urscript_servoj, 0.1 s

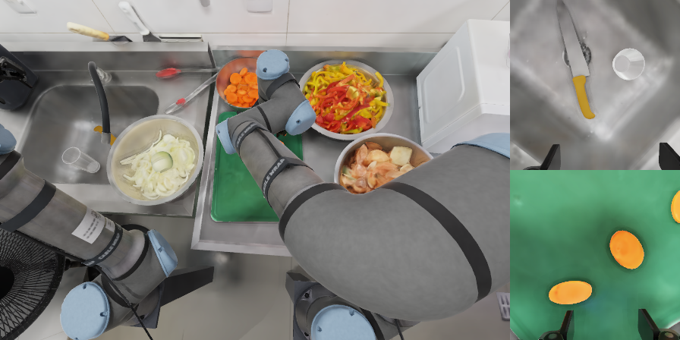R joints -59 -112 -106 -52 90 -117, 559 -104 268, 0 0 -100, 53 85 0, 60. L joints -42 -121 -69 -80 90 -175, 573 712 408, 0 0 -100, -67 74 0, 88. Camera 152 -118 1020, 32 7 -94, 8 -100 -5
servoj([-1.0366, -1.9632, -1.8419, -0.9073, 1.5706, -2.0507]) # right
rq_move(80) # right
servoj([-0.7386, -2.1132, -1.2101, -1.3880, 1.5677, -3.0463]) # left
rq_move(0) # left

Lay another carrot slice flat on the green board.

servoj([-1.0004, -1.9661, -1.5391, -1.2073, 1.5706, -1.9284]) # right
rq_move(79) # right
